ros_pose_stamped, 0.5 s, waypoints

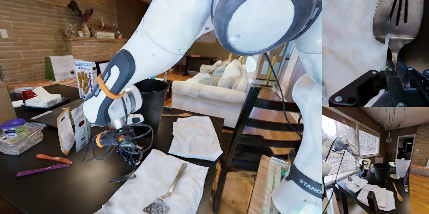R 503 167 19, -39 -1 -92, 91 14 -39, 11. Camera 155 496 483, 54 -74 -39, -80 -60 3
pose: {position: {x: 0.5031, y: 0.1673, z: 0.0185}, orientation: {x: -0.641, y: -0.741, z: 0.135, w: 0.149}}
gripper: {position: 0.0115}

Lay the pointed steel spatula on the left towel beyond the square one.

pose: {position: {x: 0.4869, y: 0.1683, z: 0.0783}, orientation: {x: -0.649, y: -0.755, z: 0.064, w: 0.068}}
gripper: {position: 0.0003}
